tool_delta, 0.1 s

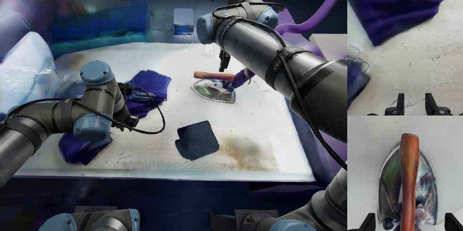R 214 562 584, 0 100 0, 14 0 99, 88. L -197 619 289, 0 100 -1, 100 0 -1, 30. Camera 746, -1 87 49, 100 1 0

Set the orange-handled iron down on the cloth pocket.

R497501514 L500500500500500500501
